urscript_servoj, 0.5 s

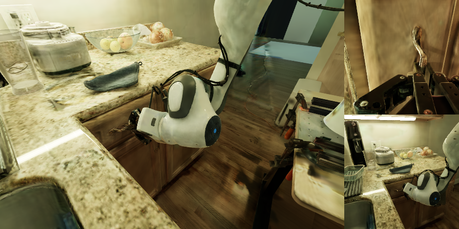R joints 19 55 22 -99 -131 123 59, 655 375 -124, 91 -5 -42, -41 9 -91, 10. Camera 276 675 261, 44 -68 -59, -84 -54 0
servoj([0.3384, 0.9673, 0.3763, -1.7283, -2.2937, 2.1468, 1.0220])
rq_move(227)

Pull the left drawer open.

servoj([0.4110, 0.8641, 0.4645, -2.0017, -2.2189, 1.9440, 1.1267])
rq_move(254)
